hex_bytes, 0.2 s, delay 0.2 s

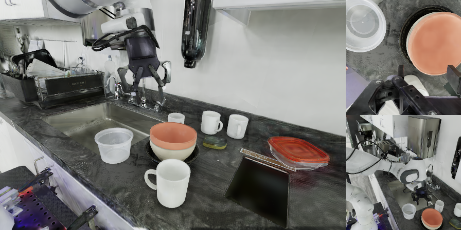R -56 142 470, 19 98 1, 94 -18 29, 61. Camera 499, 3 37 93, 100 -7 0

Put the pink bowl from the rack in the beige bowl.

7FF7FF8058008008004D8
